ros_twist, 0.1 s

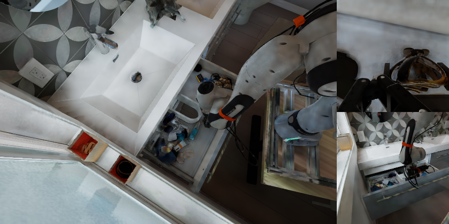R 374 19 -226, -31 9 -95, 11 99 6, 70. Camera 554 326 751, 7 -29 -95, -97 -23 -1

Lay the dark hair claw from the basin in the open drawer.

twist: {linear: {x: 0.000, y: 0.000, z: 0.000}, angular: {x: 0.00, y: 0.00, z: 0.00}}
gripper: {position: 0.030}
